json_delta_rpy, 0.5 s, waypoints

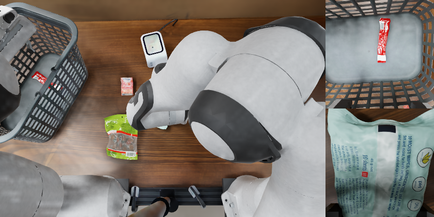R 289 51 27, -22 8 -97, -35 -94 0, 64. L 420 485 253, -13 -22 -97, 87 -49 0, 58. Camera 26 26 902, 32 2 -95, 0 -100 -2

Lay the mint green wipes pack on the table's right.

{"right": {"position": {"x": -3.1, "y": -14.1, "z": 38.9}, "rotation": {"roll": 0.3, "pitch": -0.1, "yaw": 0.6}, "grip": 0.76}, "left": {"position": {"x": -30.8, "y": -59.1, "z": 45.9}, "rotation": {"roll": 3.6, "pitch": 3.2, "yaw": 3.3}, "grip": 0.76}}
